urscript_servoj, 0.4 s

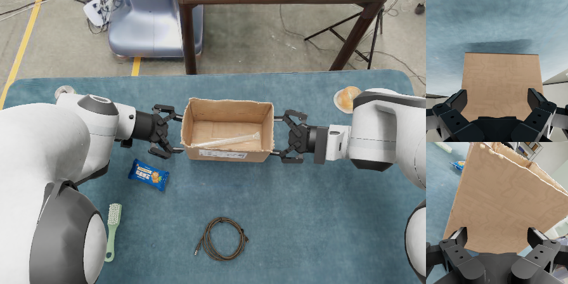R joints -7 34 -3 -119 87 109 125, 588 -142 103, 26 91 -33, 80 -1 59, 85. L joints -3 34 8 -112 -74 112 -75, 590 108 97, 4 -85 -52, 99 -2 11, 85. Camera 230 30 864, 40 -1 -91, 0 -100 1
servoj([-0.1296, 0.5855, -0.0469, -2.0708, 1.5146, 1.8956, 2.1883]) # right
rq_move(0) # right
servoj([-0.0595, 0.5955, 0.1402, -1.9484, -1.2838, 1.9502, -1.3131]) # left
rq_move(1) # left

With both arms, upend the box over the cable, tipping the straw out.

servoj([-0.2362, 0.6144, -0.0416, -2.0992, 1.5107, 1.6956, 1.7493]) # right
servoj([-0.0333, 0.4866, 0.0585, -2.1593, -1.5656, 1.9705, -0.7887]) # left
rq_move(0) # left
